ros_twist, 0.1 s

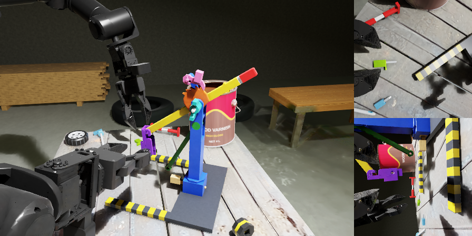R 420 -46 143, 46 85 -26, -88 48 3, 49. L 442 236 69, 19 -22 -96, -88 -47 -6, 39. Camera 424 -588 467, 16 90 -41, 99 -17 0

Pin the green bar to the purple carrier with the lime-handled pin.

right_twist: {linear: {x: 0.000, y: 0.000, z: 0.000}, angular: {x: 0.00, y: 0.00, z: 0.00}}
right_gripper: {position: 0.049}
left_twist: {linear: {x: -0.011, y: 0.002, z: -0.001}, angular: {x: 0.05, y: 0.05, z: 0.01}}
left_gripper: {position: 0.039}
